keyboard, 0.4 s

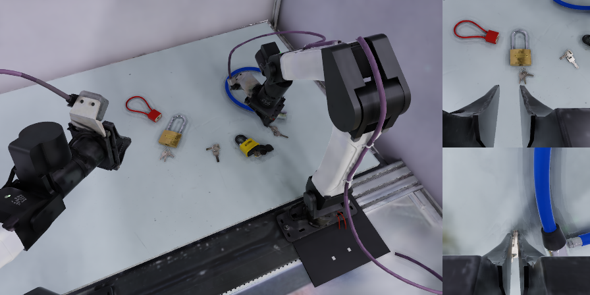R 128 684 502, -22 96 16, 54 -1 84, 6. L -226 506 329, 29 36 89, 95 -1 -30, 21. Camera 700, -1 86 51, 100 1 0

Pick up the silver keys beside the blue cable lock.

R> a30 r47 s12 i4 e7 j4 x6
